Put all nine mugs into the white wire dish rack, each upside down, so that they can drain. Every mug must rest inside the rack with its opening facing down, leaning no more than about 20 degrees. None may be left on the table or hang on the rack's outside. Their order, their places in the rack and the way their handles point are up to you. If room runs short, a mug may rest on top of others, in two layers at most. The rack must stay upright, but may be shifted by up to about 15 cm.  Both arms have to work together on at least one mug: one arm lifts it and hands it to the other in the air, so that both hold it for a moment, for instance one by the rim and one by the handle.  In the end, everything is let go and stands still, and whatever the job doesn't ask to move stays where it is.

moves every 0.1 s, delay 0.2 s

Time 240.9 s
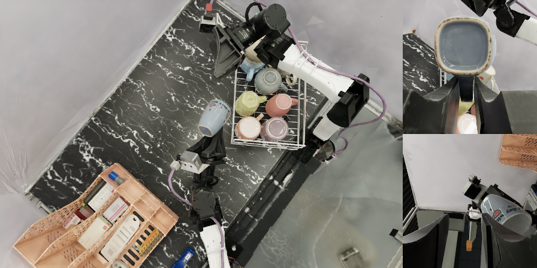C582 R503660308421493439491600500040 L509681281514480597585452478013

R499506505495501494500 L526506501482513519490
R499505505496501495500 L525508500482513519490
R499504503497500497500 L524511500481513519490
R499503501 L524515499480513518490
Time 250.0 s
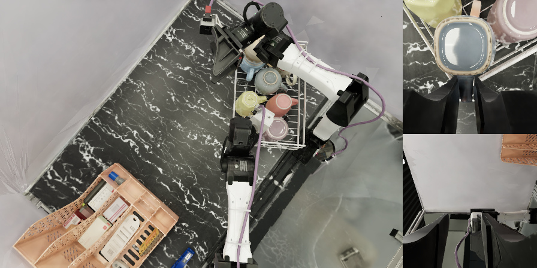C582 R503662309421494439498600494040 L535722282538574555583499444013

L501499501501500499528
L501499501500500499528
L499492498500500499524
L497489495
L494486492497500499500
L491485487496500498500
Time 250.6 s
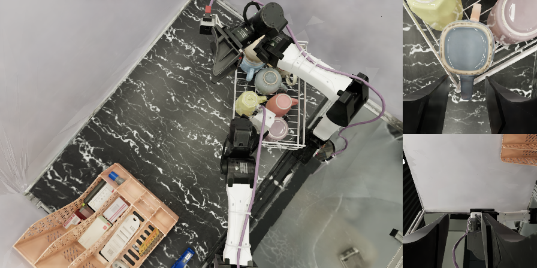C582 R503662309421494439498600494040 L535719282538573557583500444040

L490482483495500498500
L487481480494500498500
L484476475495500501500
L482473469496500503500
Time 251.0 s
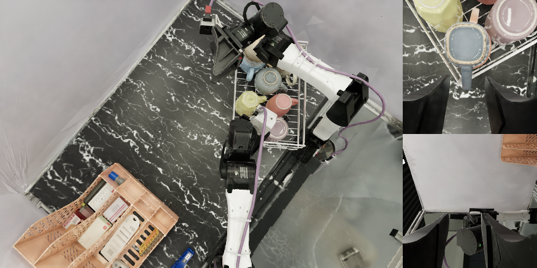C582 R503662309421494439498600494040 L534711280539571558583500444040

L479468459499500506500
L476462453502499508500
L477462452504500509500
L479465456504500509500
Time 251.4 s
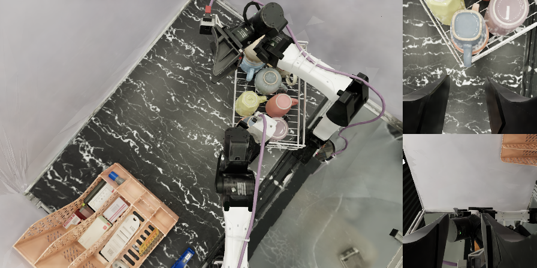C582 R503662309421494439498600494040 L530699272538570560583503444040

L484479467502500507500
L487493478499499506500
L489509490495499505500
L490517498493498504500
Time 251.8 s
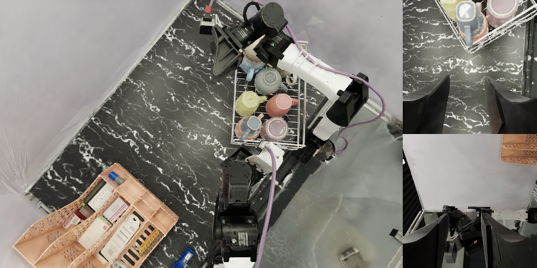C582 R503662309421494439498600494040 L527682259535564568581515444040

L491519502492498503500
L491519503493498502500
L492518504493498502500
L492517505494498502500
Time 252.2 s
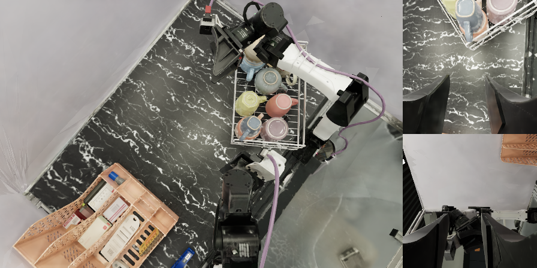C582 R503662309421494439498600494040 L526680256534564569581517443040

L493517505494498502500
L495515505495499501500
L497510503496499500500
L499505501
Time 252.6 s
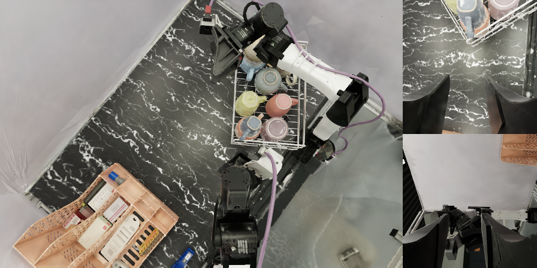C582 R503662309421494439498600494040 L525683257533567567581517444040

hold
hold
hold
hold
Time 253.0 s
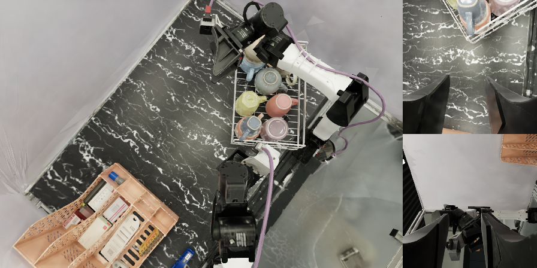C582 R503662309421494439498600494040 L524685257532569565581515444040

hold
hold
hold
hold
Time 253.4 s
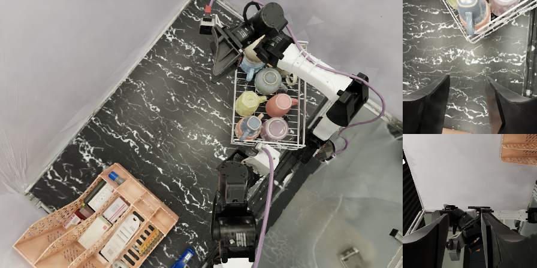C582 R503662309421494439498600494040 L524685257532569565581515444040

hold
hold
hold
hold
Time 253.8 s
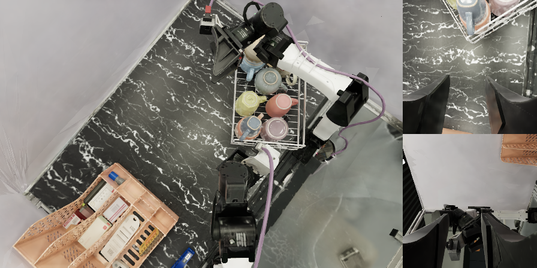C582 R503662309421494439498600494040 L524685257532569565581515444040

hold
